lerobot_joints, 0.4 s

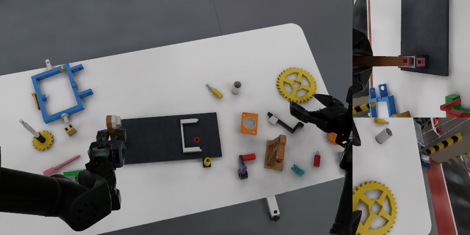R joints -14 -27 -26 -75 -7 39 52, 546 -487 77, 80 32 -51, 19 -94 -28, 96. L joints -114 20 -152 -121 -43 37 -45, 517 88 133, 71 -7 -71, 10 99 0, 16. Camera 149 -28 1099, 36 -7 -93, -18 -98 0
{"right_j1.pos": -13.8, "right_j2.pos": -27.1, "right_j3.pos": -26.3, "right_j4.pos": -75.0, "right_j5.pos": -7.2, "right_j6.pos": 38.7, "right_j7.pos": 51.7, "right_grip.pos": 100, "left_j1.pos": -113.9, "left_j2.pos": 20.3, "left_j3.pos": -152.1, "left_j4.pos": -121.3, "left_j5.pos": -43.2, "left_j6.pos": 37.5, "left_j7.pos": -45.1, "left_grip.pos": 17}

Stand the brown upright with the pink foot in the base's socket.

{"right_j1.pos": -13.8, "right_j2.pos": -27.1, "right_j3.pos": -26.3, "right_j4.pos": -75.0, "right_j5.pos": -7.2, "right_j6.pos": 38.7, "right_j7.pos": 51.7, "right_grip.pos": 100, "left_j1.pos": -112.6, "left_j2.pos": 20.9, "left_j3.pos": -151.8, "left_j4.pos": -120.5, "left_j5.pos": -44.6, "left_j6.pos": 36.9, "left_j7.pos": -45.5, "left_grip.pos": 1}
